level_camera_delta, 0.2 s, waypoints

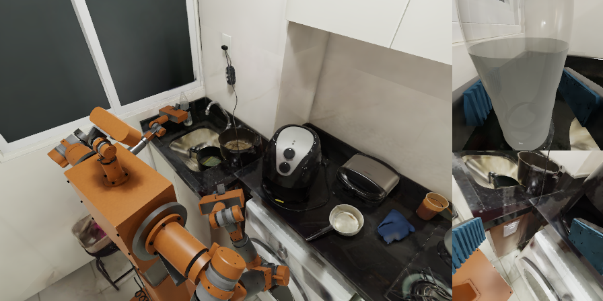R -13 821 656, 11 55 83, 97 -25 4, 88. L -280 876 1401, 53 14 84, 85 0 -53, 58. Camera 985, -1 67 74, 100 1 0

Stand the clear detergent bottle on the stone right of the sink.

R500499500500501501501 L516471433500500499488
